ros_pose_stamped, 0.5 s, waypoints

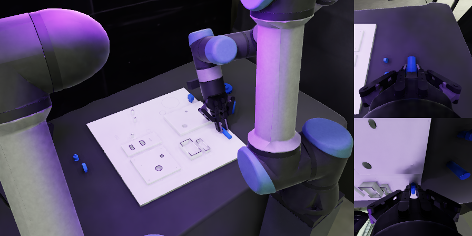R 333 -253 32, -47 6 -88, -14 -99 0, 13. L 526 267 73, -47 6 -88, 14 99 0, 26. Camera -272 427 835, 59 -48 -65, -63 -77 0
right_pose: {position: {x: 0.3335, y: -0.2534, z: 0.0316}, orientation: {x: -0.967, y: 0.068, z: 0.246, w: 0.016}}
right_gripper: {position: 0.0132}
left_pose: {position: {x: 0.5258, y: 0.2669, z: 0.0731}, orientation: {x: -0.067, y: -0.968, z: -0.016, w: 0.242}}
left_gripper: {position: 0.0264}

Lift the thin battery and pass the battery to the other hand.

right_pose: {position: {x: 0.3341, y: -0.2533, z: 0.0857}, orientation: {x: -0.967, y: 0.068, z: 0.247, w: 0.016}}
right_gripper: {position: 0.0000}
left_pose: {position: {x: 0.5257, y: 0.2669, z: 0.0730}, orientation: {x: -0.067, y: -0.968, z: -0.015, w: 0.241}}
left_gripper: {position: 0.0267}
